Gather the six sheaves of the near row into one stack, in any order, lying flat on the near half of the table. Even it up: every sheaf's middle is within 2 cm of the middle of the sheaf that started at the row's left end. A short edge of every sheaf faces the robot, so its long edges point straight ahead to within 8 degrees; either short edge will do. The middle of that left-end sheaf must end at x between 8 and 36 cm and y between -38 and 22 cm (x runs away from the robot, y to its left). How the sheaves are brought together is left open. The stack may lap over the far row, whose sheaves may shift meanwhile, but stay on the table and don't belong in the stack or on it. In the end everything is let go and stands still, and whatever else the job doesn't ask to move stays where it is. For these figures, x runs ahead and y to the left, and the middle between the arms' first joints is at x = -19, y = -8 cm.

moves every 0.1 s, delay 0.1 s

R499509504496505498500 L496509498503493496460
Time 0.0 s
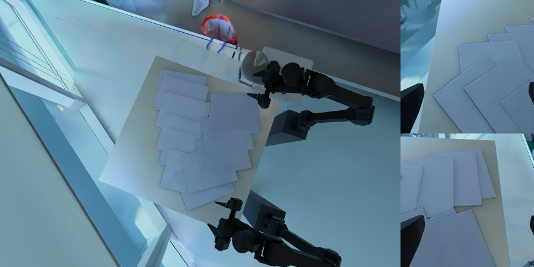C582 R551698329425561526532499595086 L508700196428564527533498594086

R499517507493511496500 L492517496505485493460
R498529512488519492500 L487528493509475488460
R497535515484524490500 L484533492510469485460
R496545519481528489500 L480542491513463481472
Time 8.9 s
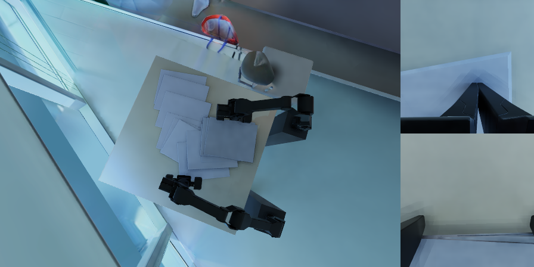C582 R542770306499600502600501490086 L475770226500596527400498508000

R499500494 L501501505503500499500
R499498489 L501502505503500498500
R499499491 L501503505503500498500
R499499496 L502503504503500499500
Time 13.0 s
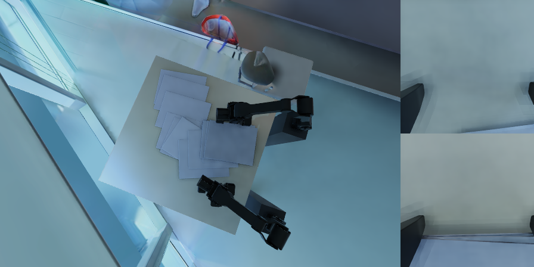C582 R541770302499600501600501490086 L517771213498600501401498510086

hold
L499502500
L499502500
hold
L499502499
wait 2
L499502499
hold
R500500496 L500500503499500499500
R499500493 L500497506
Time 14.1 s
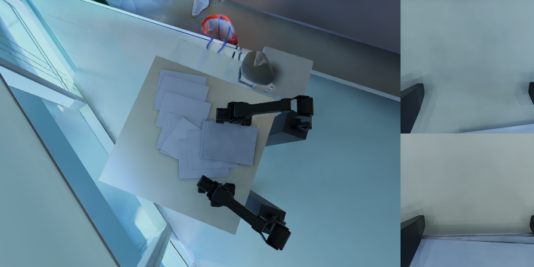C582 R541770302499600501600501490086 L517771213499600501401498510086

R499501491 L500497508
R500503492 L499498509
R500502492 L499500508
R500501491 L499502508
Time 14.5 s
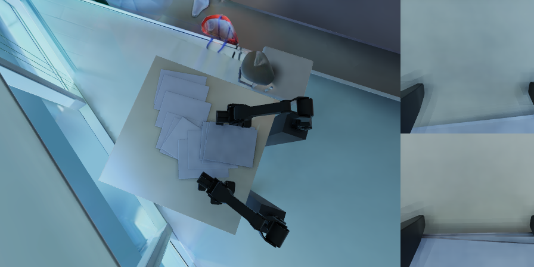C582 R541770300499600502600501490086 L517771216499600500401499511086

R499500489 L499502508
R499500488 L500501508
R499502490 L500500507
R499501493 L499499505
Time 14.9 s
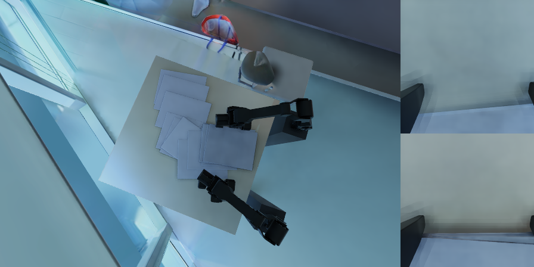C582 R541770296499600501600501490086 L517771218499600499401499510086

R499500491 L497499507
R499500490 L499499504
R499502491 L499499502
R500504491
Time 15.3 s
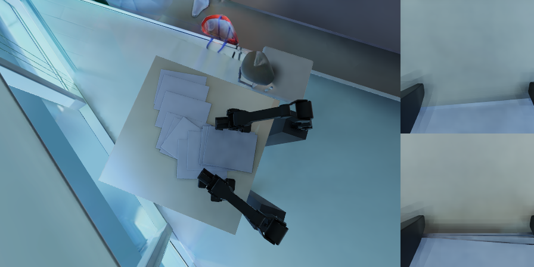C582 R540770293499600501600501490086 L517771218499600499401499510086

R500502491
R499501490
R499501489
R500501490
